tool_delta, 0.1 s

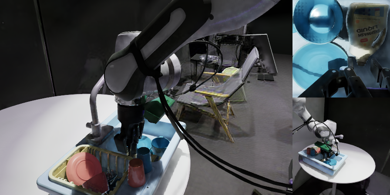R -48 436 531, -4 99 -10, -41 -11 -90, 31. Camera 497, 0 43 90, 100 0 0

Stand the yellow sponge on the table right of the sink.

R500500500500500500498
